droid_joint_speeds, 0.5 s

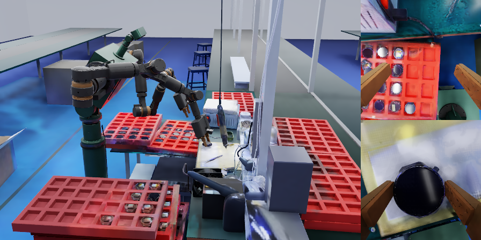R joints 30 132 64 30 6 45 58, 528 12 24, 35 -10 -93, -27 -96 0, 49. L joints -132 -109 141 -131 31 130 -24, 400 240 115, 40 -3 -92, -8 -100 -1, 66. Camera 564 -1775 810, -10 93 -34, 99 10 0

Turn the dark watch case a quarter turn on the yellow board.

[-0.02, 0.00, -0.01, -0.02, 0.00, 0.00, 0.01, 0.40, -0.03, -0.03, -0.01, 0.06, -0.02, 0.02, -0.01, 0.11]
